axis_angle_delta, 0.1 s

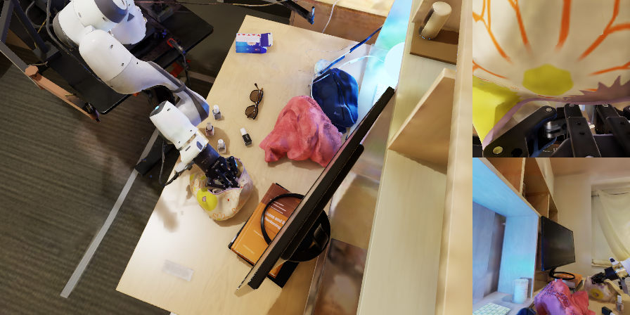R 780 -218 79, 86 5 -50, -13 99 -11, 15. Camera 1074 -530 1138, -31 33 -89, 74 67 -1

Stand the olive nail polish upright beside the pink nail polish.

position: -0.3 -0.2 0.0; rotation: 0.45 0.73 -0.52 0.3; gripper: 0.0
